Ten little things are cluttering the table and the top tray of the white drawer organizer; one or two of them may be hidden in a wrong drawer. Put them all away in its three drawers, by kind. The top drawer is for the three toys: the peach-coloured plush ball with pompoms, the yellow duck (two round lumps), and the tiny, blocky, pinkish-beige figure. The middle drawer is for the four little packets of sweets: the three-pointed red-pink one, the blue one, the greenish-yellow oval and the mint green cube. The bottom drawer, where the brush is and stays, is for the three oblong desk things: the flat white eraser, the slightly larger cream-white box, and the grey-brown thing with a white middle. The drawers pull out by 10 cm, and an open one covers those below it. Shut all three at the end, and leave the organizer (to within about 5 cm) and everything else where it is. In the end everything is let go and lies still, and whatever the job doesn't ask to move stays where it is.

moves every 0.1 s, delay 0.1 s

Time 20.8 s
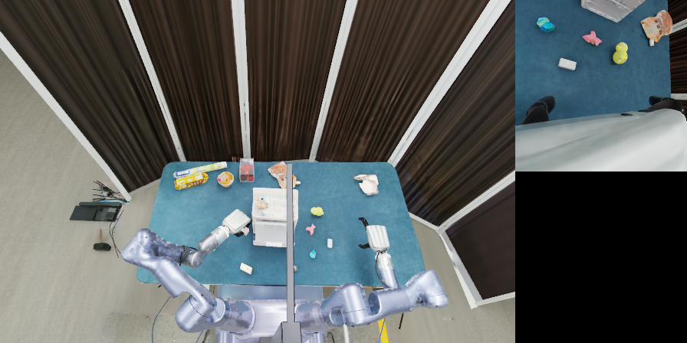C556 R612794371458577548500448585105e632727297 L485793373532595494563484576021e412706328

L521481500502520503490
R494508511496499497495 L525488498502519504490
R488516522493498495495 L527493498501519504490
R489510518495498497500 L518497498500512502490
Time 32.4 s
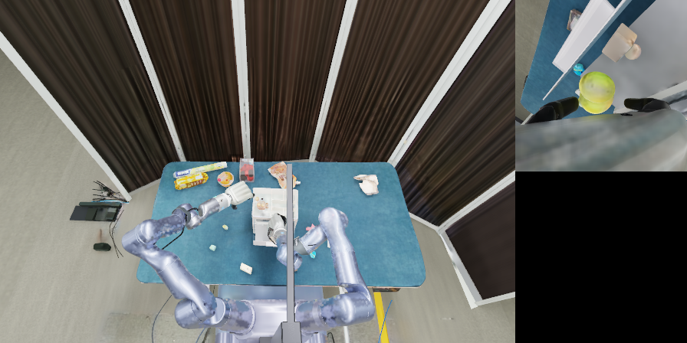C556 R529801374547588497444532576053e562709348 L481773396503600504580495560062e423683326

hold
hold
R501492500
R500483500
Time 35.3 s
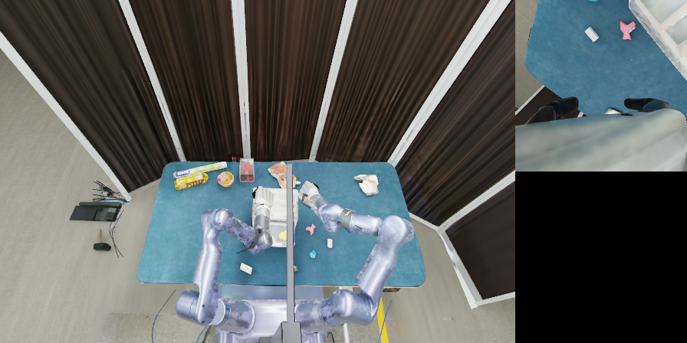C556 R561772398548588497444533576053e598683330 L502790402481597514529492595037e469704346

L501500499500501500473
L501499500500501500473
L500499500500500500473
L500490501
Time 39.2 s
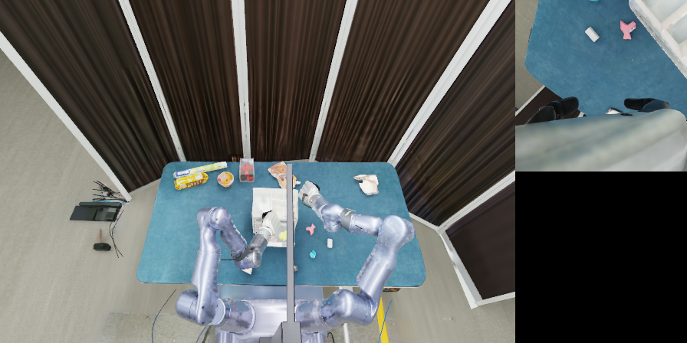C556 R562773398548588497444533576053e598683330 L505798376462591515569518570031e468700346

L498518500
L499509500500499500531
L499504500500499500531
L499501501500499500521
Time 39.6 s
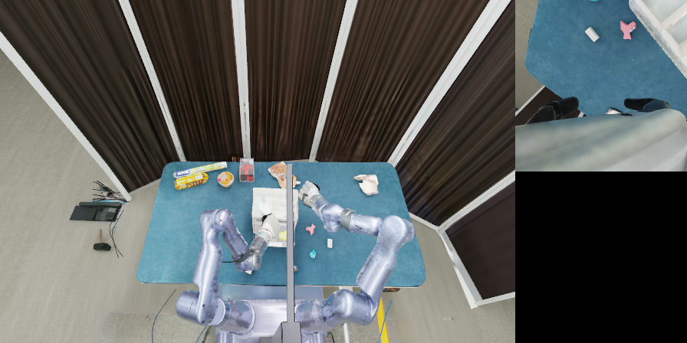C556 R562773398548588497444533576053e598683330 L505802376461591515569518570040e469705347

L500501500500500500506
hold
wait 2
L499492500
L499483500
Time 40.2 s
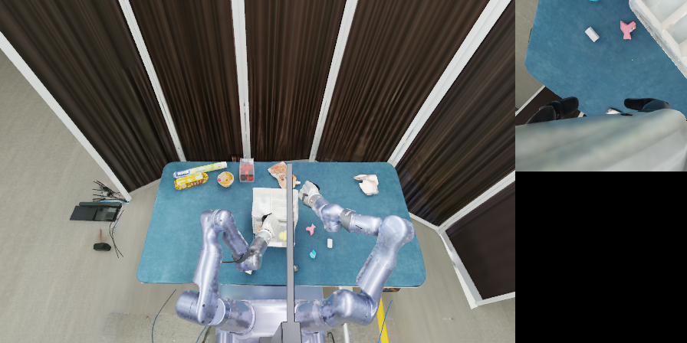C556 R562773398548588497444533576053e598683330 L504802376461591514568518571051e469703346

L501472501
L501468500
L501480501
L501494500
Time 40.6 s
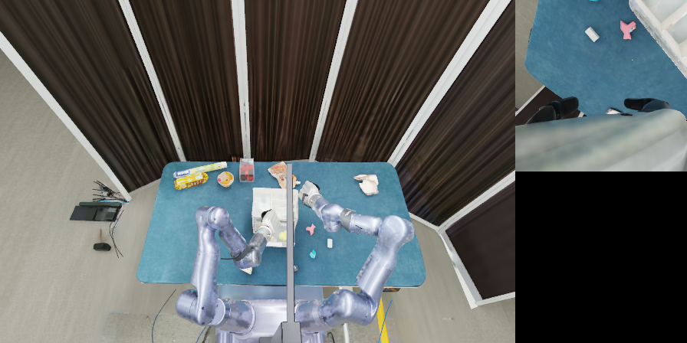C556 R562773398548588497444533576053e598683330 L504792376461591515568518571051e467696344

hold
hold
hold
L497488500
L492478501
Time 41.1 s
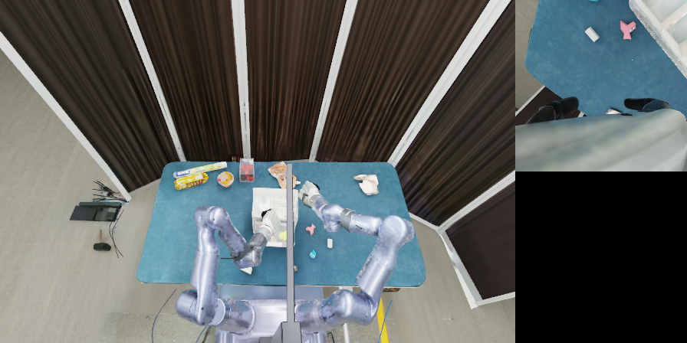C556 R562773398548588497444533576053e598683330 L504791376461591514569518571051e466693344

R487499496502495501500 L485475505501498499500
R474498493504490502500 L479478505500497499500
R468498491506486503500 L472483507501496498500
R471498492508484504500 L469487509501496498500
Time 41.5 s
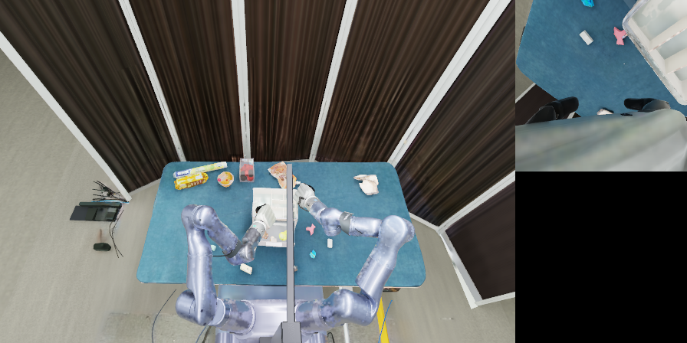C556 R555772396545589504437528572053e599684330 L497781377462591514567517572051e458685340

R473500491508484503500 L466497511501495499496
R474500491507485503500 L466505513502495498500
R482500494505490503500 L476507508501497499500
R481501493505490503500 L478511509501497499500
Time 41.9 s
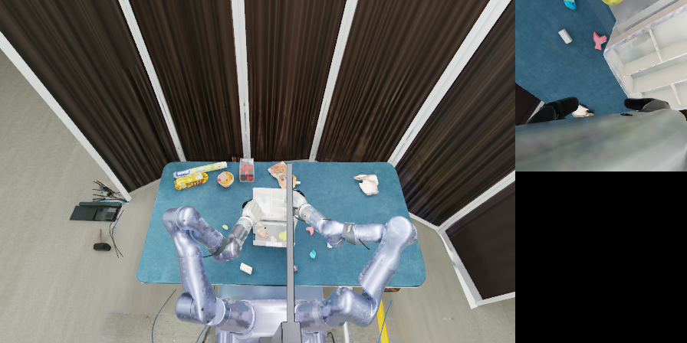C556 R544772392538590522422518559053e604690331 L485781382463592514563514576051e447685339

R475501490507488504500 L477517511502496499500
R479501491505490503500 L479516508501496500500
R480502490505491503500 L483518508501498499500
R474502487507488504500 L480523511502497499500
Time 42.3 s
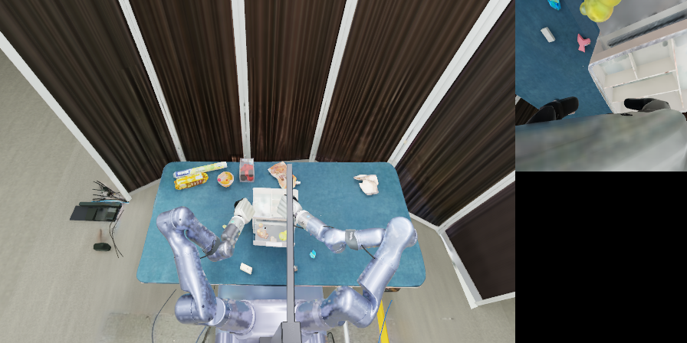C556 R535773388530589534413511548053e607698332 L477786386464592514560511579051e441691341

R478503488505490504500 L482520507501497500500
R479503488506491504500 L486520507501497499500
R473504484508489505500 L483525510502497499500
R477505485505491504500 L485522507
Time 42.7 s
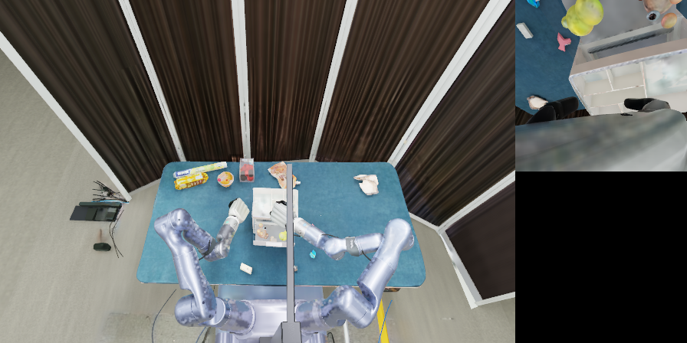C556 R524774382517586548405500533053e610711334 L469796390465592515556508582051e436701343

R480506485506492504500 L488521506501498500494
R476508481508491505500 L488525508502498499494
R477509480506491505500 L487525506502497500500
R479509479507492505500 L489523507
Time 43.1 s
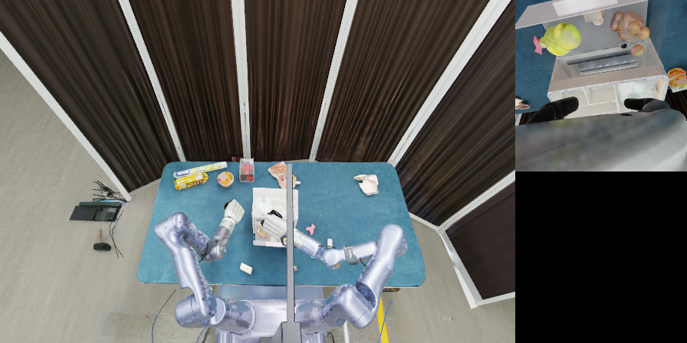C556 R516777376507582556403493522053e611725333 L464804393464592516554506584047e434710344

R480512477509493505500 L491524508502498499500
R479514474508493505500 L490526506
R485516473508494505500 L491526505501498500500
R490518471509495505500 L491526507502498500500
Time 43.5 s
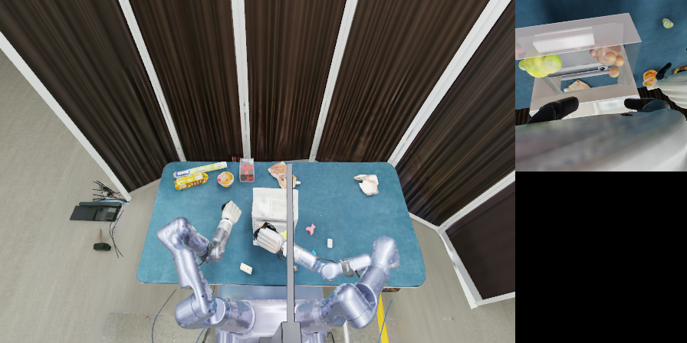C556 R508783367496575566402485511053e611742327 L460814397464592518552503586047e433720344

R492519472509496505500 L492525506
R494510483505498503500 L494516502
R500509489 L496515502501499501500
R503512489 L496518504
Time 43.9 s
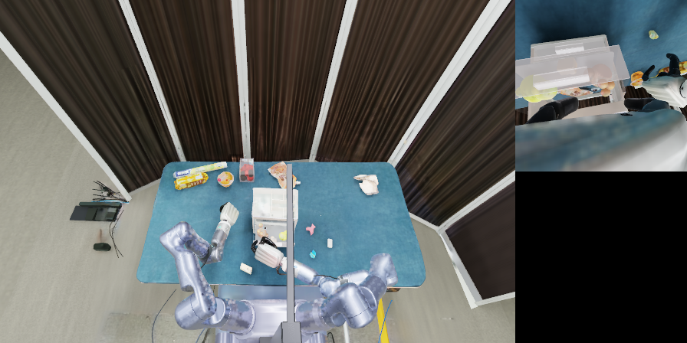C556 R506789357489569572402479505053e612755317 L457822399464591519550501586047e433728343

R504514488 L496518502501499500500
R503509491 L496514502
R502507494501500501500 L497512501
R502506495 L497509501
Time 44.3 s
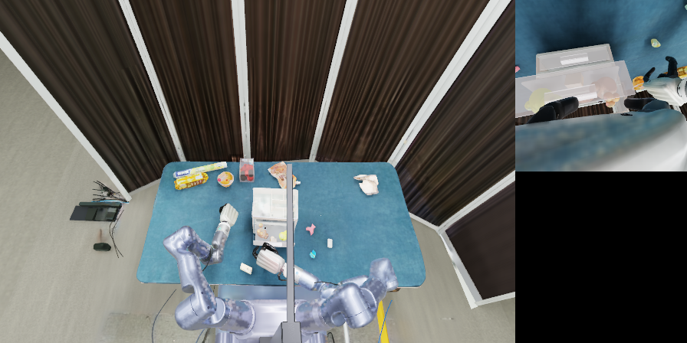C556 R507795353489569572402479505053e612757314 L456828401463591521549500587047e435734342

R501503497 L499506500
R501503500 L500503499
R502504501
R503505502
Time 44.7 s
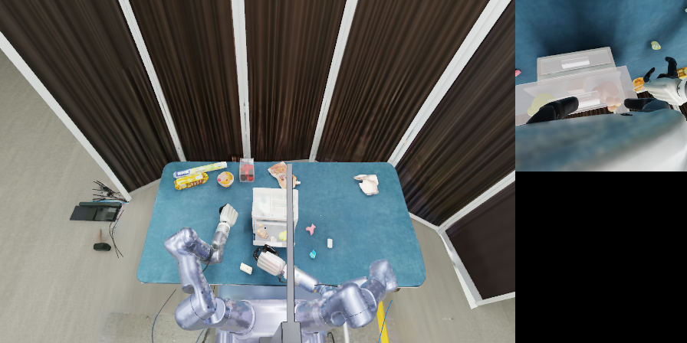C556 R508797352488568572402479505053e612758314 L455830402463591521549500587047e435736342

R502505502
R502504501
hold
hold
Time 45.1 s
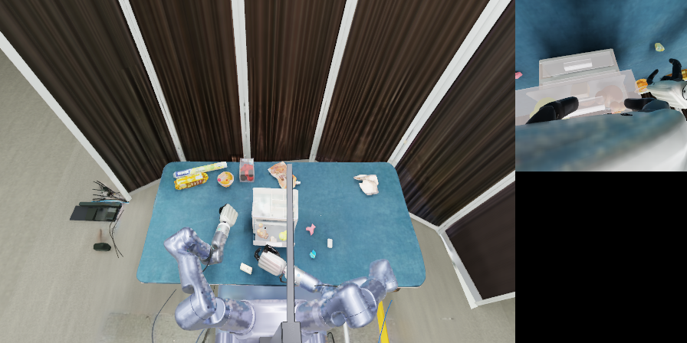C556 R509799353489568572402479505053e611758314 L455830401463591520549500587047e435736342

hold
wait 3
R500500510
R501500520501499499500
R502499529
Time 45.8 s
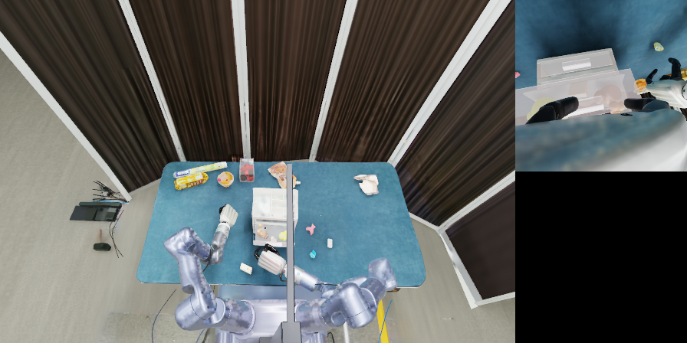C556 R508799355488568572402478504053e611757316 L455830401463591520549500587047e435736342

R502500532
R502499533
R502499531
R501499520
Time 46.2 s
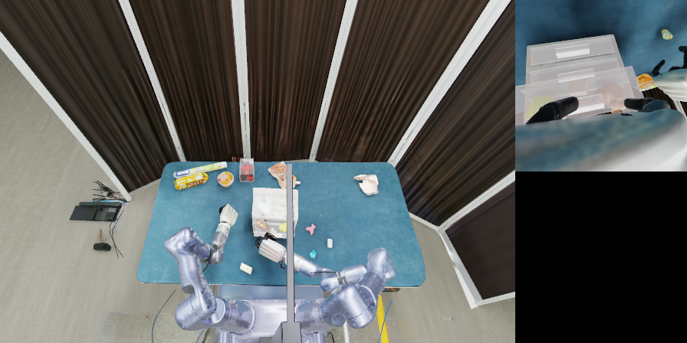C556 R509799368488568572402479504053e609752323 L455830401463591520549500587047e435736342

R500499516
R500499516
R501498517
R501499514
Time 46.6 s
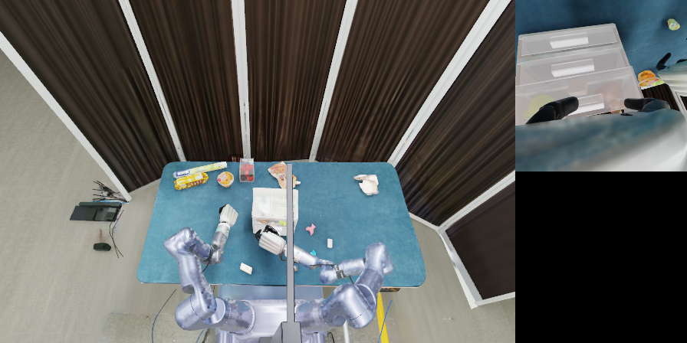C556 R509799375488568572402479504053e608749326 L455830401463591520549500587046e435736342

R501499509
R501499507
R500499508
R500498509
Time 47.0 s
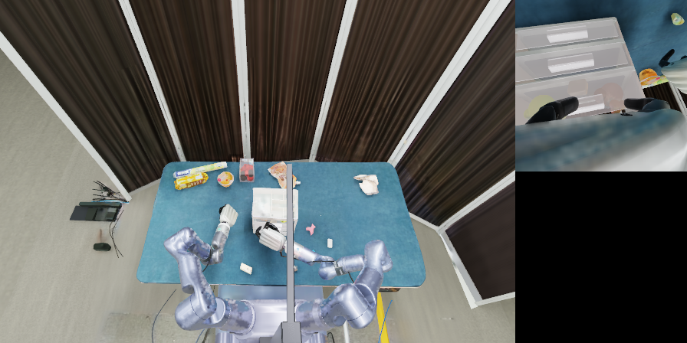C556 R510799378488568572402479503053e607748328 L455830401463591520549500587046e435736342

R500498508
R501499508
R501499506
R501499504
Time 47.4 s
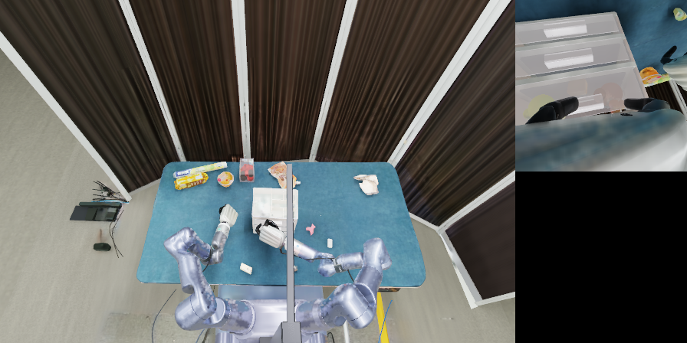C556 R509799381488568572402479503053e606747330 L455830401463591520549500587046e435736342

R501499503
R501499502
R501499502
R501499502
R501499502
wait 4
R500500493501501499500
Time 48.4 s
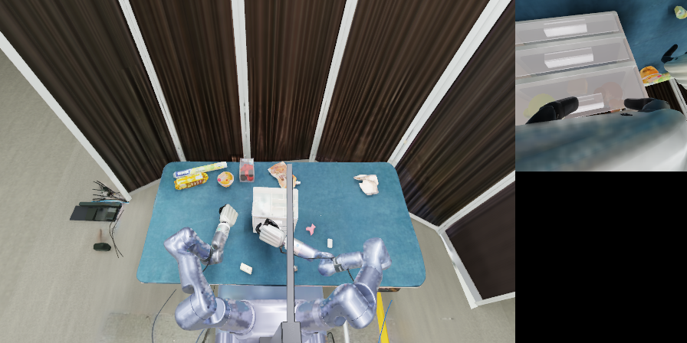C556 R510799382488568573402479503053e606747329 L455830401463591520549500587046e435736342

R500501485503501497500
R500508483501500497500
R502515486501500497500
R506524492504501494521
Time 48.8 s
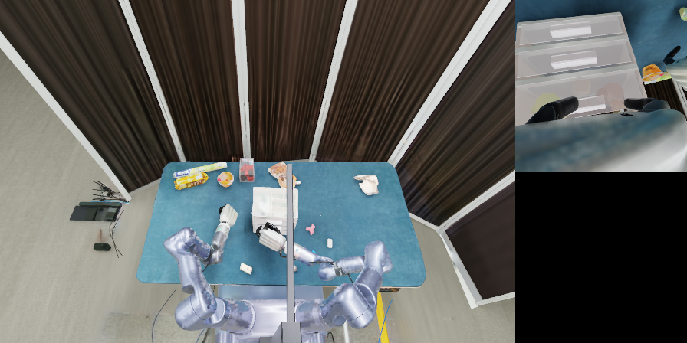C556 R511800378493564577401484504053e607750327 L455830401463591520549500587046e435736342

R507529494505500493521
R507528495504500494512
R502515495503500497505
R501512496502499498522
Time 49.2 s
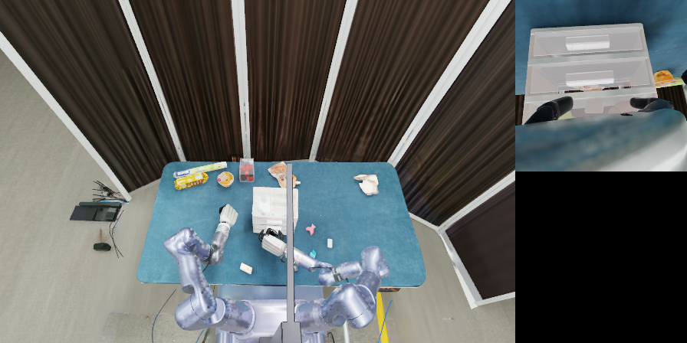C556 R514810377499559581400493505066e605755324 L455830401463591520549500587046e435736342

R502513498502499497522
R503514498502499496511
R500511497502499498500
R501510497502500498500
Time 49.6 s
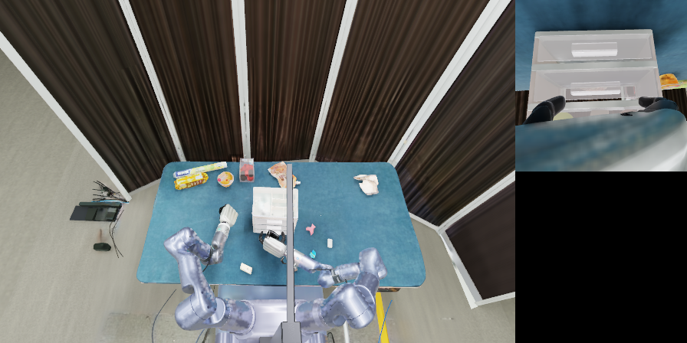C556 R516814378502556583400496504085e604757324 L455830401463591520549500587046e435736342

R500508497
R500508497500499499500
R500508497501499498500
R499508497501499498500
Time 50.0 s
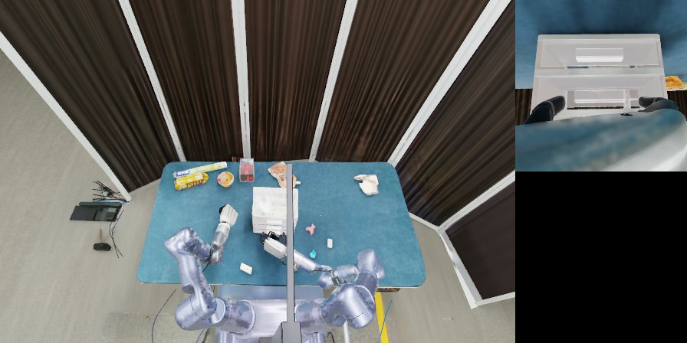C556 R517817378503554584400499505085e603759323 L455830401463591520549500587046e435736342

R499505497
R498503496
R498501496
R498502496
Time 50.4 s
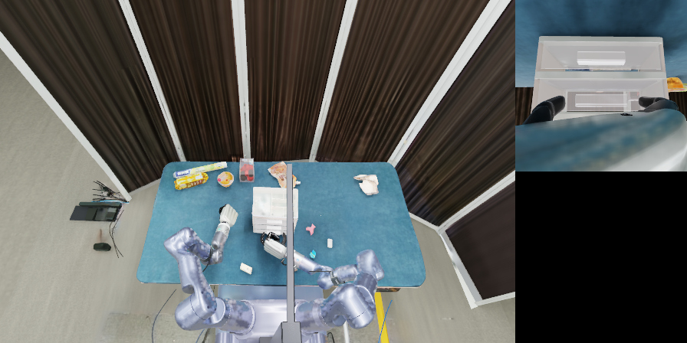C556 R517818378504553585400500505085e602759323 L455830401463591520549500587046e435736342

R498502497
R498502497
R499501498
R499501498
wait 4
R501500509
R502500518
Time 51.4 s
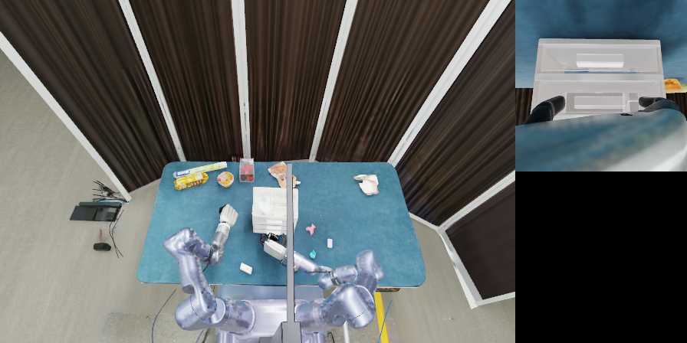C556 R517819378503554584400500504085e602759323 L455830401463591520549500587046e435736342

R502498519
R500498514
R500498508501499499464
R500498504501499500464
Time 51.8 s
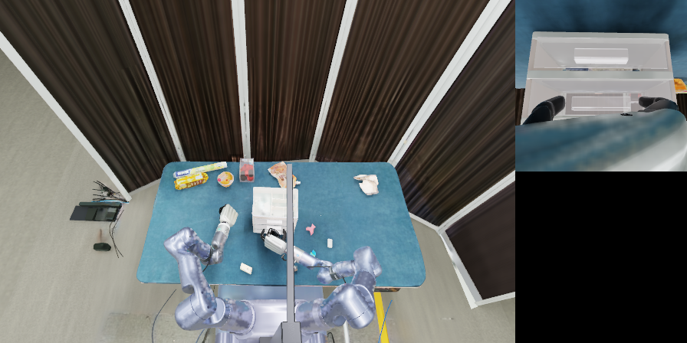C556 R517819383503554584400500504077e600758326 L455830401463591520549500587046e435736342

R500499501501500500487
R499498501501500500488
R499499501500500500488
R500499501500500500488
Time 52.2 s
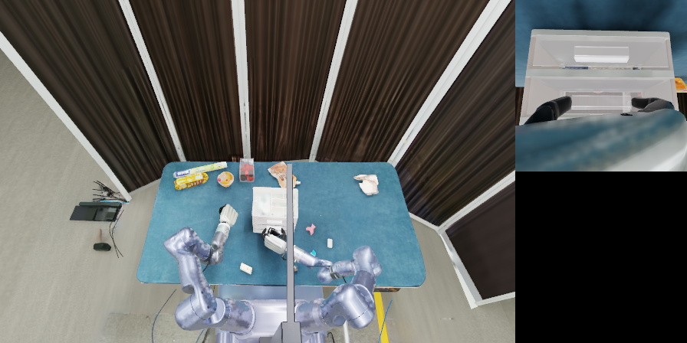C556 R517819384503553585400500504069e600757326 L455830401463591520549500587046e435736342

R499498491494500500490
R499498481487500501490
R500500476484500501490
R501501477485500500490
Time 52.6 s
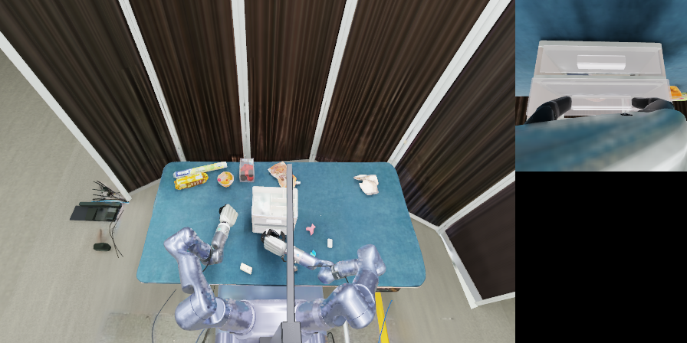C556 R517819378502563578400500503069e603754326 L455830401463591520549500587046e435736342

R501501477485501500490
R501501477484501500490
R502501487490501500490
R502501490492500500490
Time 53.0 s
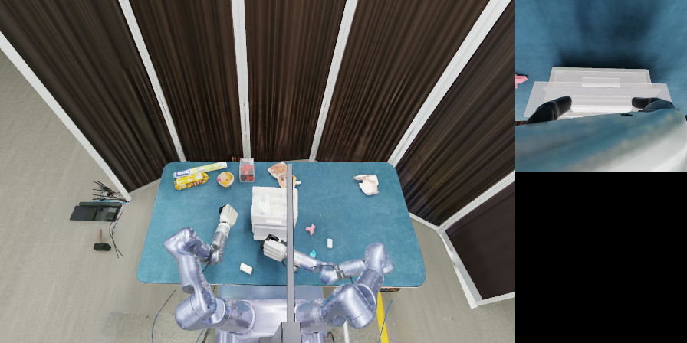C556 R516818369502578563400500503069e608749326 L455830401463591520549500587046e435736342

R502501487490500500490
R501500487491501500490
R501500493495501500490
R501501494495500500490
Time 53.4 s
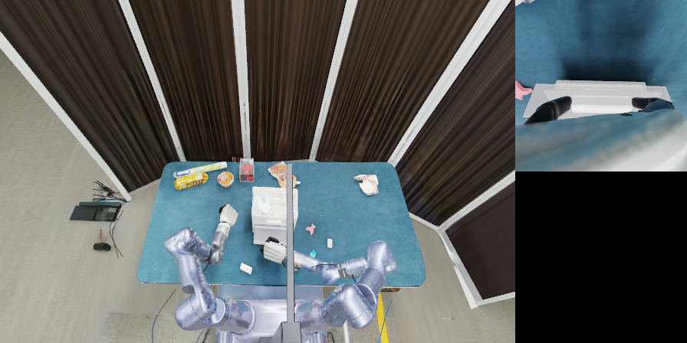C556 R516818364502584554400500503069e610746327 L455830401463591520549500587046e435736342

R501501493494500500490
R501500493495500500490
R501500493495501500490
R500500494495501500490
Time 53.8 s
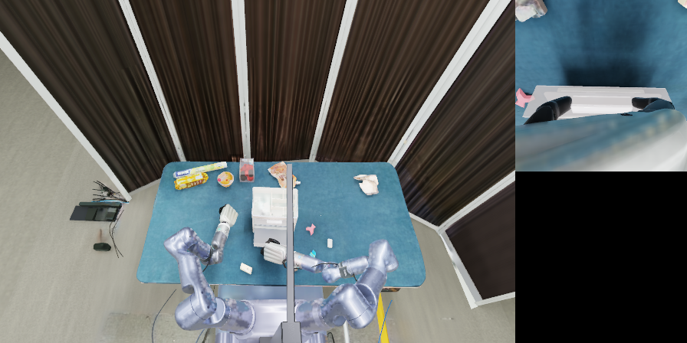C556 R516819361502588547400500503069e610744328 L455830401463591520549500587046e435736342

R500501494495500500490
R501500495496500500490
R501500498498500500523
R500500499500500500523
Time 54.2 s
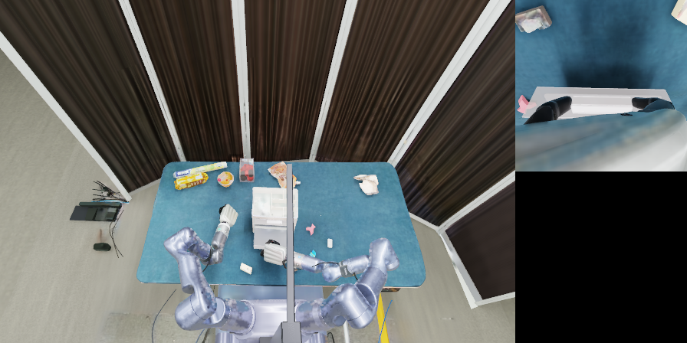C556 R516819359502591542400500504071e610743328 L455830401463591520549500587046e435736342

R500500500500500500513
R500501499499500500505
hold
hold
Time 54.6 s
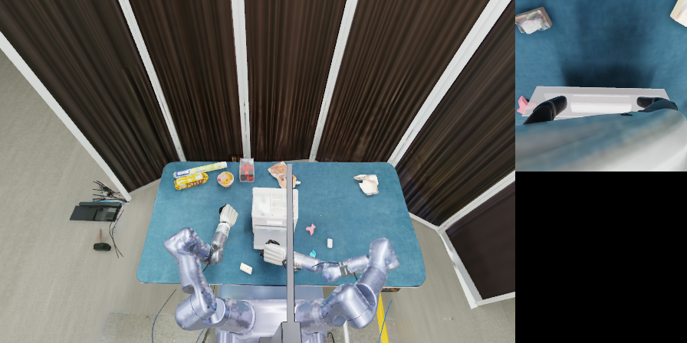C556 R516819359501591542400500503081e611743328 L455830401463591520549500587046e435736341

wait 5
R501494494 L500512494
R502488487 L500525487501499500500
R511489485 L500528485
R521494488 L500522490
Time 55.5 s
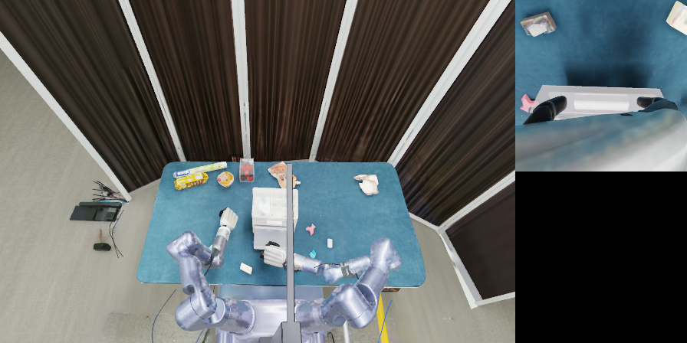C556 R518815355501591542400500503081e613740326 L456838397463591520549500587046e436742339

R530499491501501500492 L499513496
R534501492501501500492 L500510497
R533502493 L500508499
R533502495502500499489 L500508499
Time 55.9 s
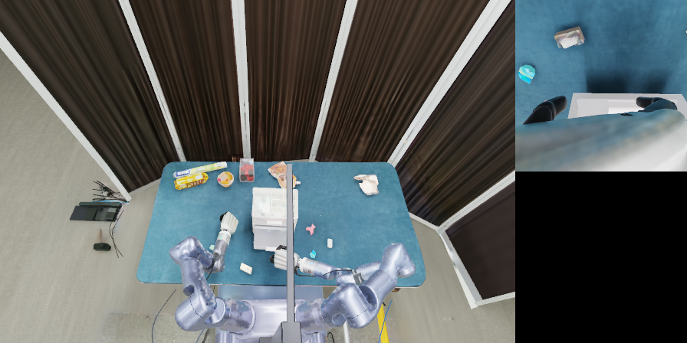C556 R530815351502591541400500504080e620735321 L455842397463591521548499588046e437748337

R534503495502499500490 L500507500
R533503496 L500506499
R532503497502499499490 L500503499500500500460
R534504497501500500490 L500501499500500500460
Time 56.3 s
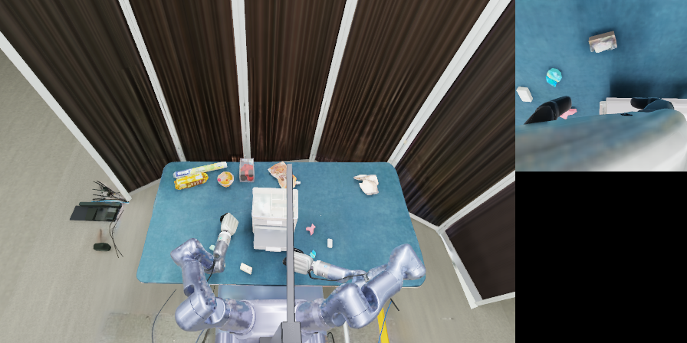C556 R542817349501591542400500504065e623730318 L455844396463591521548499588030e438749336

R532504496 L500500500500500500489
R531504497501499500494 L500500500500500500495
R532505498501499500493 L500500500500500500495
R531505498 L500500500500500500495
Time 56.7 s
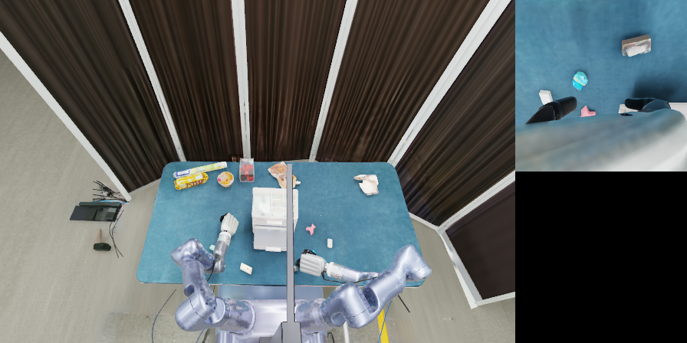C556 R556819348501591542400500504054e625726316 L455844396463591521548499587009e438750336

R517502497
R504500498 L500492500
L500484500
L499485503
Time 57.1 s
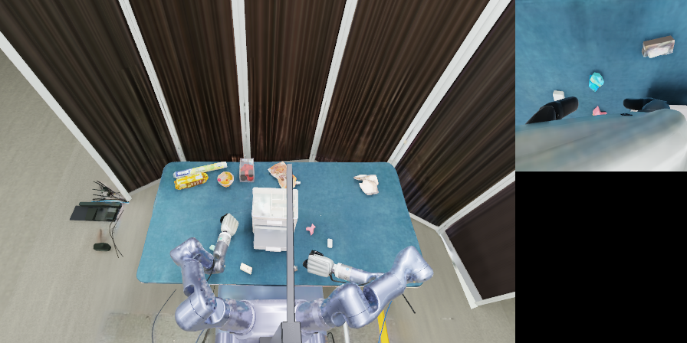C556 R562820348501590543400500503052e625726315 L456842396463591520549500587009e437748337

L499488503
L500489501
L500488503
L500490502
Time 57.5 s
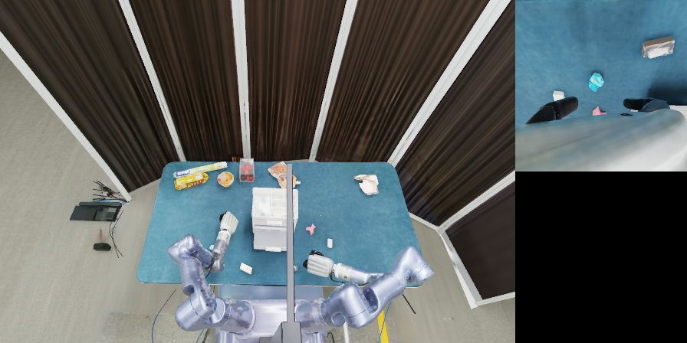C556 R562820348501590543400500503052e625726315 L455838396463591520548500587009e436744339

L500491502
L500491502
L500491502
L500491502
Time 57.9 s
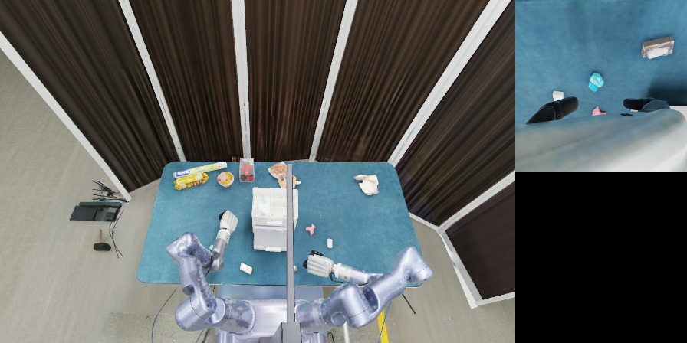C556 R562820348501590543400500503052e625726315 L455835396463591520548500587009e435741340

L499494502
L500497502
L500498502
L500498502
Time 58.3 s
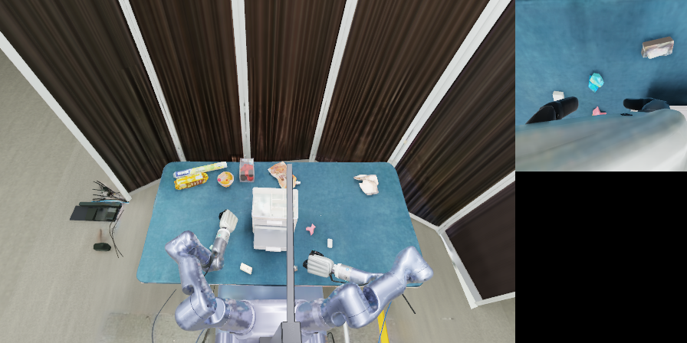C556 R562820348501590543400500503052e625726315 L455833396463591521548500588009e434739340

L500499501
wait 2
L511487489502507501495
L522475477503515501495
L527471473504518501495
L527471475505517501495
L531473476505518500495
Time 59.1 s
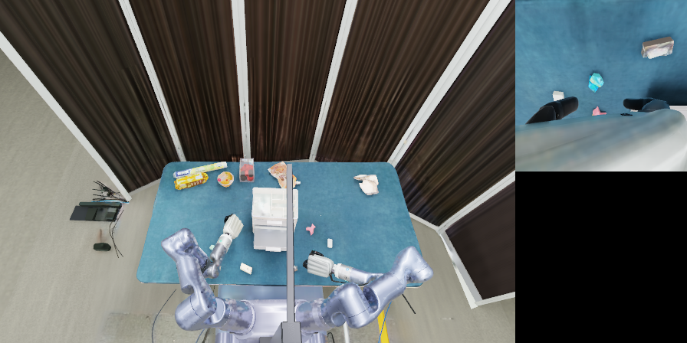C556 R562820348501590543400500503052e625726315 L466823385468589533568496574009e433735341

L532474477505518500495
L531478481504516500495
L529482485503514499495
L525485488503512499495
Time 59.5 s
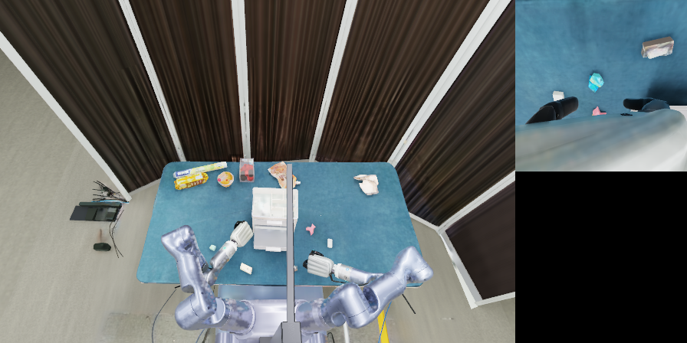C556 R562820348501590543400500503052e625726315 L478814378477587544582493557009e434732343

L526487489503512500495
L529488490503512499495
L528489491503512499495
L530492492503512499495
